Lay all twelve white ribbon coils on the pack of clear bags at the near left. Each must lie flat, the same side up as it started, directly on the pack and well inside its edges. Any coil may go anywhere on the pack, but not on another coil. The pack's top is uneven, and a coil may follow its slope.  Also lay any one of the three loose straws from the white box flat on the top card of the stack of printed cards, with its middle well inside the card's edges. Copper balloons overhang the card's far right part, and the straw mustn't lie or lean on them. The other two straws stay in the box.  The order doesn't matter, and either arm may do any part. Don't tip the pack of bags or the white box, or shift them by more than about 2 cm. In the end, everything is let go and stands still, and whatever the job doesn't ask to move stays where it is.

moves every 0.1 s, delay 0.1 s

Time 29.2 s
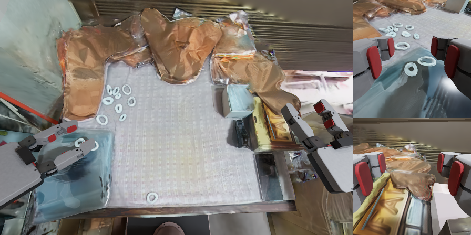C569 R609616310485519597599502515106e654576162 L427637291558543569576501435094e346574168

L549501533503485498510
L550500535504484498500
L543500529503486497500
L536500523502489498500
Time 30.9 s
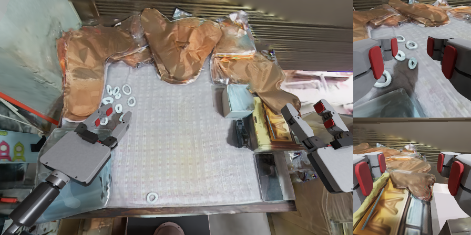C569 R609616310485519597599502515106e654576162 L451640310536537586592504460066e395605164

L500519501501500500477
L499515500
L499511500
L500507501
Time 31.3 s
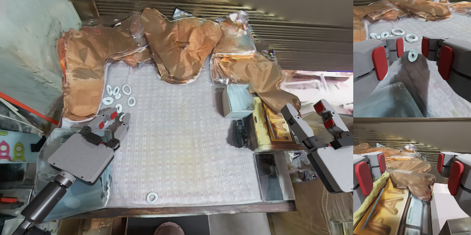C569 R609616310485519597599502515106e654576162 L451647311536536586592504460040e399605163

L500507500
L500504500
hold
L500500500500500500479
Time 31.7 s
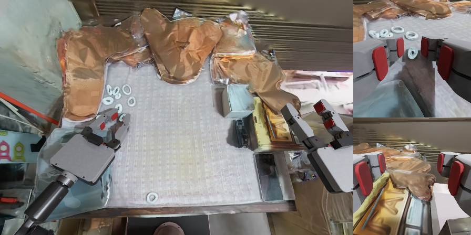C569 R609616310485519597599502515106e654576162 L451648311536536586592504460041e400605163

L500500500500500500477
hold
hold
hold
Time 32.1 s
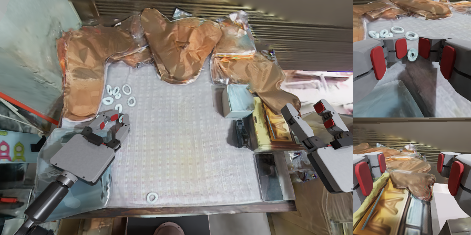C569 R609616310485519597599502515106e654576162 L451648311536536586592504460019e400605163

hold
L500496500
L500492500
L500484500
L500477499
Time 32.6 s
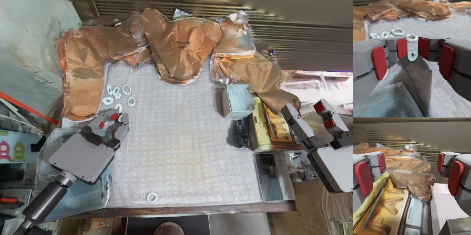C569 R609616310485519597599502515106e654576162 L451645311535536586592504461019e398605164

L501477499
L501480500
L501489500
L502496500
